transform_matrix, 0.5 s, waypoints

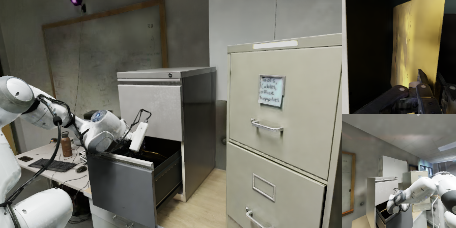R 643 168 284, 70 -4 -72, -72 -4 -69, 13. Camera -174 -560 735, 81 54 -23, 55 -83 -5
matrix: 0.005 -0.718 0.696 0.643 -0.999 -0.042 -0.036 0.168 0.054 -0.695 -0.717 0.284; gripper: 0.013

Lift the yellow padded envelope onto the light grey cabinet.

matrix: -0.025 -0.741 0.672 0.523 -0.996 -0.042 -0.084 0.174 0.090 -0.671 -0.736 0.419; gripper: 0.000
